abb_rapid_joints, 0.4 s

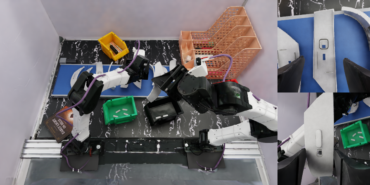R joints 80 63 89 -62 46 86, 138 -52 403, 80 44 -40, -5 -62 -78, 46. L joints -41 113 77 -11 -25 -24, 405 21 83, 75 -9 -66, -12 -99 0, 68. Camera -203 36 946, 49 -2 -87, -2 -100 1
T_ROB_R: MoveAbsJ [80.4,62.8,89.4,-62.3,45.6,86.5], vmax, fine, tool0;
T_ROB_R: g_MoveTo 45.6;
T_ROB_L: MoveAbsJ [-41.4,112.9,77.2,-11.2,-25.4,-23.7], vmax, fine, tool0;
T_ROB_L: g_MoveTo 67.8;

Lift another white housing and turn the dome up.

T_ROB_R: g_MoveTo 0.8;
T_ROB_L: MoveAbsJ [-40.8,115.3,74.9,-7.3,-23.0,-23.0], vmax, fine, tool0;
T_ROB_L: g_MoveTo 68.6;
